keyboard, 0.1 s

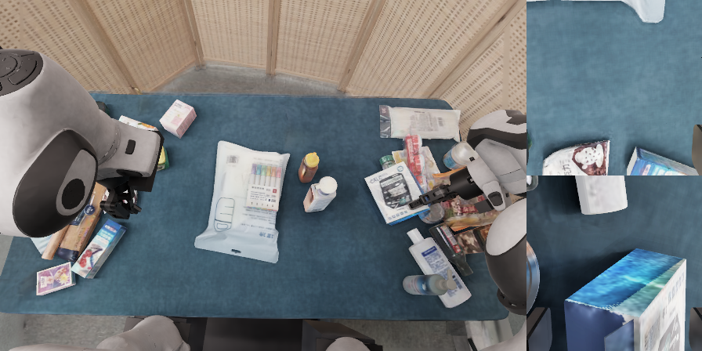R 449 772 214, -54 82 -19, -79 -57 -23, 72. L -237 533 182, -1 100 1, -9 0 -100, 85. Camera 843, 1 93 36, 100 -1 0

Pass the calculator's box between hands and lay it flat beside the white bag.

R> w1 x1
